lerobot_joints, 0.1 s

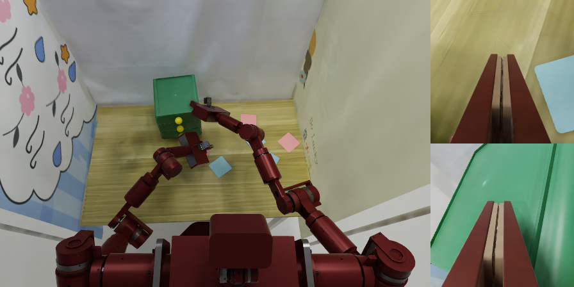R joints 151 -115 -88 -28 39 35 -10, 640 129 232, 60 72 -34, 35 -62 -70, 0. L joints 54 95 -49 -81 -31 65 26, 502 61 103, 39 -62 -68, -90 -40 -16, 0. Camera -1 53 1313, 40 -1 -92, 0 -100 1
{"right_j1.pos": 150.6, "right_j2.pos": -114.5, "right_j3.pos": -88.0, "right_j4.pos": -28.3, "right_j5.pos": 39.2, "right_j6.pos": 35.5, "right_j7.pos": -9.7, "right_grip.pos": 0, "left_j1.pos": 53.6, "left_j2.pos": 95.1, "left_j3.pos": -49.3, "left_j4.pos": -80.7, "left_j5.pos": -31.0, "left_j6.pos": 65.3, "left_j7.pos": 26.1, "left_grip.pos": 0}

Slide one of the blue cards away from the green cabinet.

{"right_j1.pos": 150.6, "right_j2.pos": -114.5, "right_j3.pos": -88.0, "right_j4.pos": -28.3, "right_j5.pos": 39.2, "right_j6.pos": 35.4, "right_j7.pos": -9.8, "right_grip.pos": 0, "left_j1.pos": 52.0, "left_j2.pos": 95.7, "left_j3.pos": -42.9, "left_j4.pos": -71.1, "left_j5.pos": -41.3, "left_j6.pos": 59.5, "left_j7.pos": 31.2, "left_grip.pos": 0}
